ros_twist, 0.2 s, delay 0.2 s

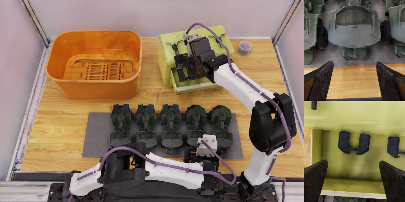R 434 -120 154, 65 18 -74, 27 -96 1, 81. L 129 -134 61, 88 -4 -48, -6 -100 -2, 69. Camera -183 21 969, 51 2 -86, 1 -100 -1

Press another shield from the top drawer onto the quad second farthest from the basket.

right_twist: {linear: {x: 0.036, y: 0.013, z: -0.072}, angular: {x: 0.04, y: -0.08, z: 0.00}}
right_gripper: {position: 0.074}
left_twist: {linear: {x: 0.036, y: -0.011, z: -0.033}, angular: {x: 0.03, y: 0.00, z: 0.04}}
left_gripper: {position: 0.069}
